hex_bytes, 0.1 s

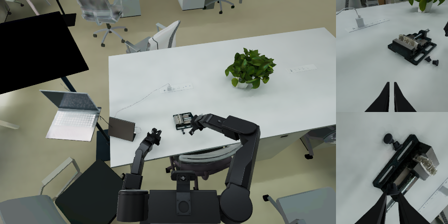R 165 1168 651, -33 88 35, -73 -47 50, 16. L -73 1179 598, 53 30 79, 83 0 -55, 6. Camera 1257, -1 84 55, 100 1 0

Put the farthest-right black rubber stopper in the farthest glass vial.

7E087D82F7FA7A86E2E05800800800800800800EE1
